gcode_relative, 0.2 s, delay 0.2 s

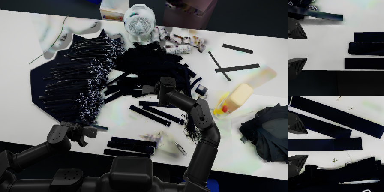R 547 -144 82, 0 0 -100, 100 -2 0, 47. L 256 315 111, 0 -1 -100, -100 9 0, 42. Camera 79 -48 1267, 39 1 -92, 5 -100 1

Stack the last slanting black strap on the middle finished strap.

T1 G91 G1 X0.3 Y0.2 Z-11.4 A0.0 B0.0 C0.0 S47.5
T2 G91 G1 X0.0 Y0.0 Z0.0 A0.0 B0.0 C0.0 S41.7
